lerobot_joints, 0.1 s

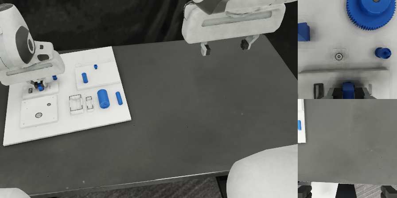R joints 0 -38 1 -158 0 120 45, 334 -242 320, 1 -2 -100, 2 -100 2, 78. L joints 5 37 -3 -115 -4 150 47, 590 264 35, -3 -7 -100, 7 -100 7, 11. Camera -122 5 700, 66 -11 -75, -17 -99 0
{"right_j1.pos": 0.4, "right_j2.pos": -38.3, "right_j3.pos": 1.0, "right_j4.pos": -157.9, "right_j5.pos": -0.4, "right_j6.pos": 120.3, "right_j7.pos": 45.3, "right_grip.pos": 100, "left_j1.pos": 5.0, "left_j2.pos": 37.3, "left_j3.pos": -3.3, "left_j4.pos": -114.8, "left_j5.pos": -4.3, "left_j6.pos": 150.3, "left_j7.pos": 47.3, "left_grip.pos": 15}

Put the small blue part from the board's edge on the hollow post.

{"right_j1.pos": 0.4, "right_j2.pos": -38.3, "right_j3.pos": 1.0, "right_j4.pos": -157.9, "right_j5.pos": -0.4, "right_j6.pos": 120.3, "right_j7.pos": 45.3, "right_grip.pos": 100, "left_j1.pos": -0.1, "left_j2.pos": 36.8, "left_j3.pos": 0.8, "left_j4.pos": -116.9, "left_j5.pos": -0.9, "left_j6.pos": 154.0, "left_j7.pos": 42.2, "left_grip.pos": 9}
